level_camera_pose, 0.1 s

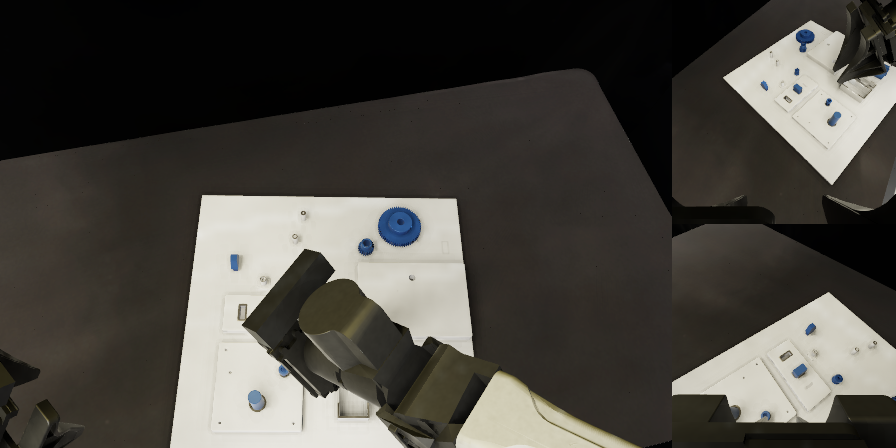R -24 644 172, -60 66 45, 59 -2 81, 29. L -264 575 95, 51 69 52, 72 0 -70, 74. Camera 744, 2 89 46, 100 -3 0
R494661293440566545559498581029 L434644274551569552572500430074

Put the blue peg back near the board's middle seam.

R489662285441572537551498586028 L434644274551568552571500430074
